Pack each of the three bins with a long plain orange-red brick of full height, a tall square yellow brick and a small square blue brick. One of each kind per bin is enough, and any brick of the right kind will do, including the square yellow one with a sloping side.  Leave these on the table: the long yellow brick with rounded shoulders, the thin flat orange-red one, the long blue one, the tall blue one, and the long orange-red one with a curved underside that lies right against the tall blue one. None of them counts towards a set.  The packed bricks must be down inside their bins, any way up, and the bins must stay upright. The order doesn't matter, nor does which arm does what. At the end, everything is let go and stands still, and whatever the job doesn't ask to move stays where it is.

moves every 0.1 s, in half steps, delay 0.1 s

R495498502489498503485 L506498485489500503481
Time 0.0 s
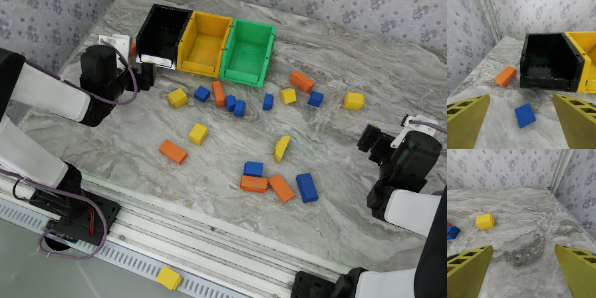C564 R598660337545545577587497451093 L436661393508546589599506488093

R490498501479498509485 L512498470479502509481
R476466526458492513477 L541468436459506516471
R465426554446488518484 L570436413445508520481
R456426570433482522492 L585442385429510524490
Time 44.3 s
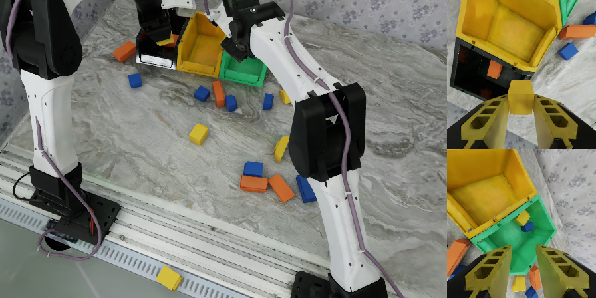C564 R509650397503579561573457553033 L458646407512599508517506402031

R432560338447584566500 L495500554514574483490
R459542385459568548500 L506484517511548485490
R478508428477550533500 L512476502507530488490
R490470469493532521500 L511482497503518490490
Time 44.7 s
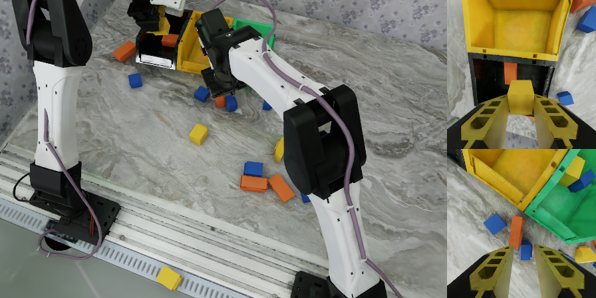C564 R499664374496592538594490532030 L455650418519598508485511402031

R497456485499522513500 L508482498502510492490
R499450493504514509500 L507482499502508492490
R499450493505510507500 L507484499502506492490
R501450494506506506500 L507488499501504494490
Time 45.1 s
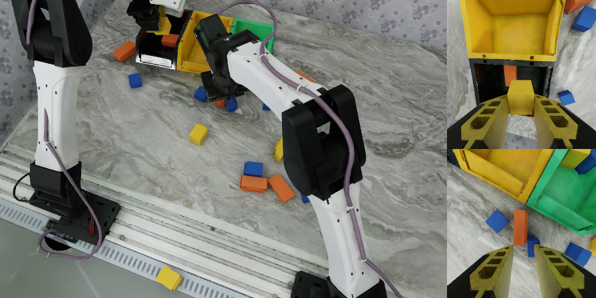C564 R498665372495594535597496523030 L456649417521598507481512403031

R501450494504506505500 L505490498
R500458496504504505500 L502492501
R501476494 L500494500
R500494496
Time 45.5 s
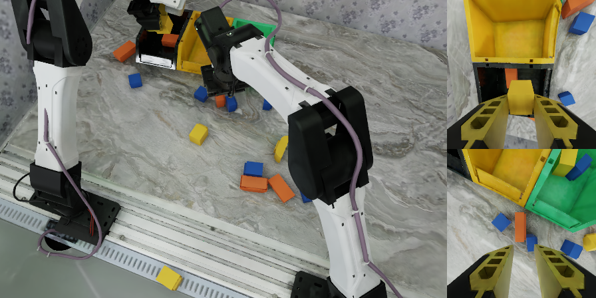C564 R498659372493592538598498521030 L457648417523597507479512403031

R500504496
R500506496
R498506499
R497504501
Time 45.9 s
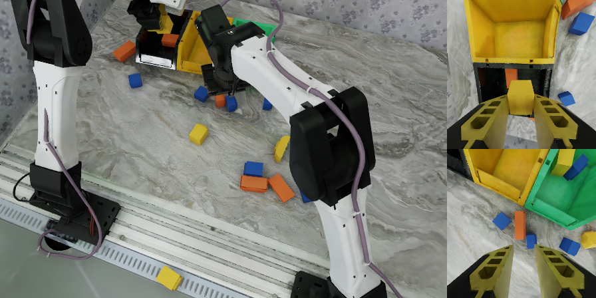C564 R498658371494592538598498520030 L457648417523597507479512403031

R497504501
R497504501
R499504502
R499504502
R499504502
R499504502
R499504502
R499504502
R495514513 L501510514508498502490
R490526526 L502520529516498504490
R485544542 L506542533520498509490
R484564548 L509548537525498512490
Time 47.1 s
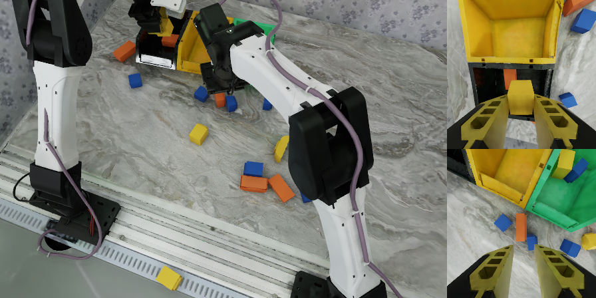C564 R497658373493592539598499520030 L457652417522597507479511403031

R488574542 L511540541529496514490
R494560531 L517516539529498509490
R499542522 L520504534527498506490
R501528519 L515500527520498505490
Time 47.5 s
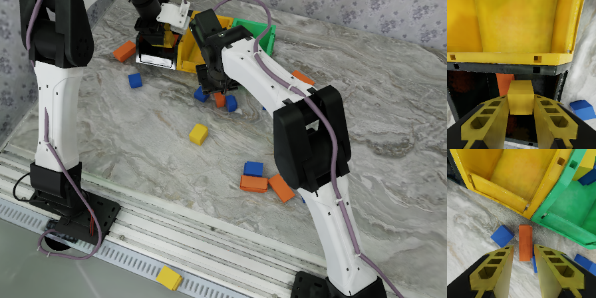C564 R494666378493592538598499520030 L457662419516598510479514403031

R503526515 L511502518516498504490
R503530515 L511500513514500503490
R504530514 L512498511512500502490
R503532515 L512494511512500502490
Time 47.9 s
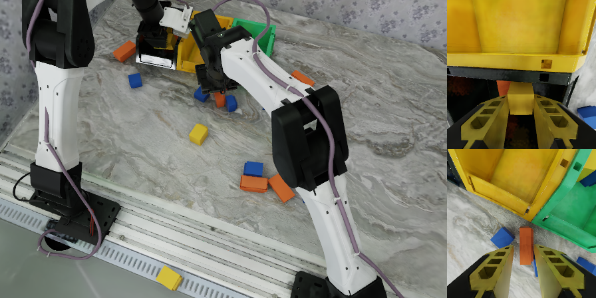C564 R494667379493592538598499520030 L457665419514598513479516404031

R503532515 L511496509511500501490
R502534517 L510500506508500502490
R502534517 L509498505506500501490
R502534517 L509498505505500503490
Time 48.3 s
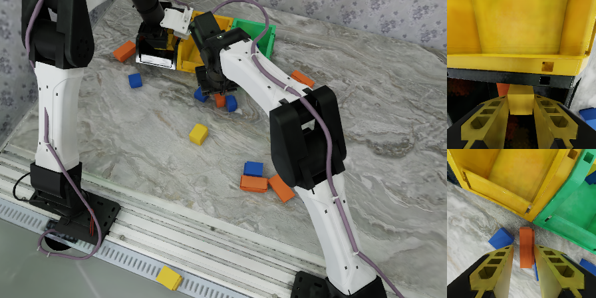C564 R494669379494593537598499520030 L457666420514598514478517404031

R502528517 L509498505505500503490
R503524515 L510498506505500503490
R504524514 L510498506508500502490
R504524514 L510498506506500501490
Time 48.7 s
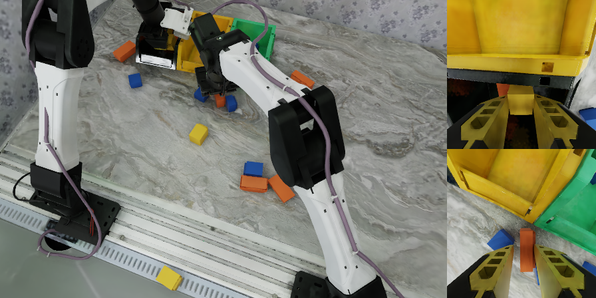C564 R493670379493593537598499520030 L457666420514598514478517404031

R504524514 L507498504
R505522512 L503498504
R508522507
R509522500 L496498503
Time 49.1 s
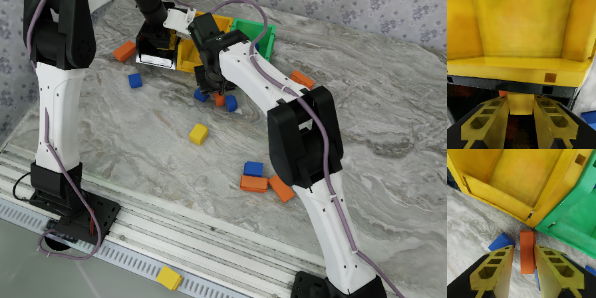C564 R493670381492592539598499521030 L459666420514598516478519404031

R508520498
R507520495495502497500
R504520493495500497500
R500518491495500497500
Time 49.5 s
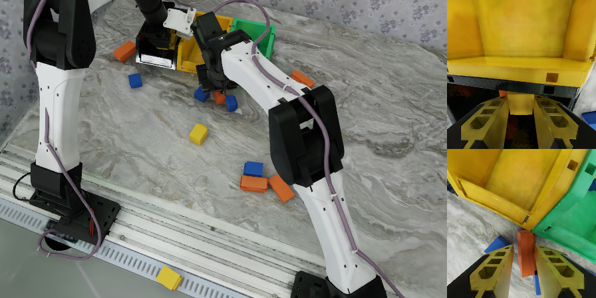C564 R494671382493591540598499520030 L459666420513598516478519404031

R500516488495500497500
R498500492
R499482493
R500480496
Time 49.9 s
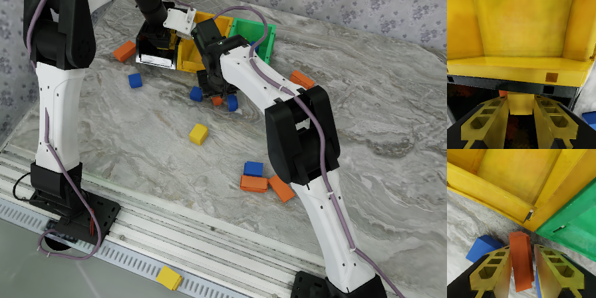C564 R494676381493593537598499521030 L459666420513598517478519404031

R502480497
R504480497
R504480497501502498480 L499498497500500500514
R503480499503502499480 L499498497500500500510
R502480501503500499489 L500498500500500500507
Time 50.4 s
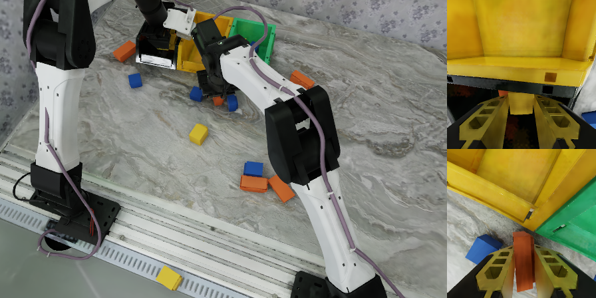C564 R494676381493593536598499521022 L459666420513598516478519404037

R502480501503500499490 L501496503
R502480501503500499490 L501496503
R501482503 L503496504
R499482506 L503496504
